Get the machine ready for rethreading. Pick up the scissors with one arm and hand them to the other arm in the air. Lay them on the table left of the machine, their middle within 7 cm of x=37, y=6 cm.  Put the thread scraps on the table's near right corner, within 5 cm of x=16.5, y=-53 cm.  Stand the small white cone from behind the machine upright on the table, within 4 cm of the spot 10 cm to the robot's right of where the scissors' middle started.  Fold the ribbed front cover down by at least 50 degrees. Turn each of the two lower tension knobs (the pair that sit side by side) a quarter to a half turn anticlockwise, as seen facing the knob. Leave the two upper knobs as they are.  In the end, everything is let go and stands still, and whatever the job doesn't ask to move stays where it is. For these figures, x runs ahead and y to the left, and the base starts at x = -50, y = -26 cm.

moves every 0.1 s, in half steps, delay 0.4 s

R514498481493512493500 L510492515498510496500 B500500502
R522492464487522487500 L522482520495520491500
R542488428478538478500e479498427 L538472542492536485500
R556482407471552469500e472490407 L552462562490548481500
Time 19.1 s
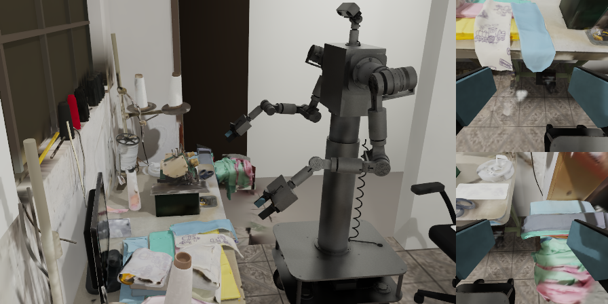C520 R499681802427568494491500600082e613644815 L531693605425566494488496599082e649646610 E500547

R559482394467554468500 L557458570490554481500
R561484394467554468500 L561460573492556483500
R564488390467554466500e471470414 L563460573491556487500
R562488390467552468500e473470435 L563462571491556487500
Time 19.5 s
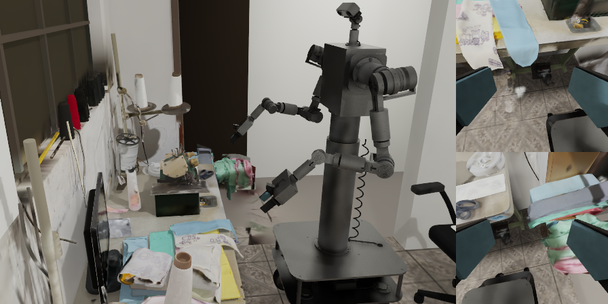C520 R510681789441581502522514597082e611643802 L538687616433573509513500599082e648644600 E500547

R561492398469550471500 L565466573495556489500
R563496396469550473500 L567470566493556493500e380342358
R561500400471548473500 L584478560491560493500e439394449
R563500402471546473500e497460508 L575470567496556496500
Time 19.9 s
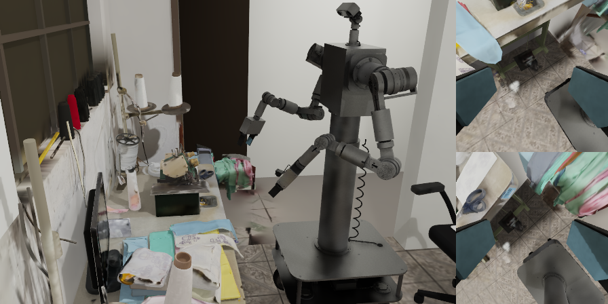C520 R523680769462593501560524576082e606638785 L551681632448581528548501587082e643638585 E500547

R565504404473544475500 L570472574500554498500
R563508406473544475500 L571476572502554500500
R563510404472542477500 L571478570504550500500
R561514406474540479500 L569482568506548503500
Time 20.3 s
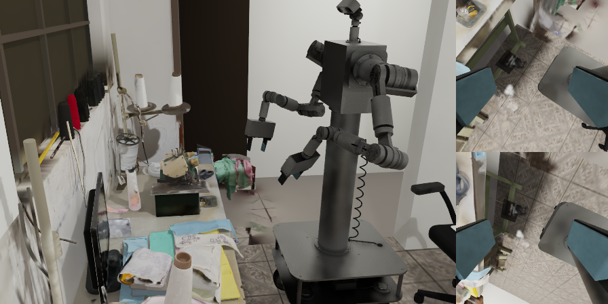C520 R541680742486598485591519537082e605631779 L569675649471585545583500555082e625616565 E500547

R548510429482530484500e513498509 L551484552506536503500
R531508453487520489500 L535490534504524500500
R512504481494510495500 L517494512500510500500
hold
